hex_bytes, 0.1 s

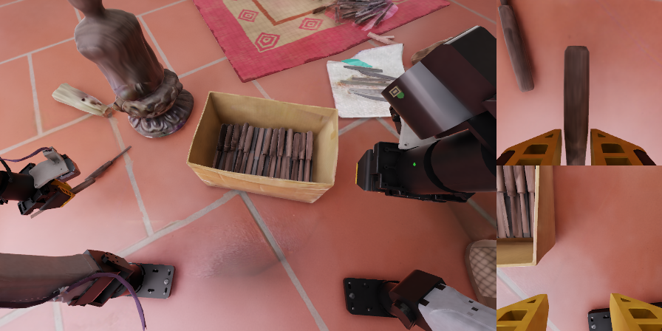R 208 318 125, 6 96 28, 99 -1 -16, 38. L -486 484 160, 18 97 18, 64 3 -77, 16. Camera 559, -4 90 43, 100 4 0

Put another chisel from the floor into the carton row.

80080080080080080093A8638277F080A8077F3FFF
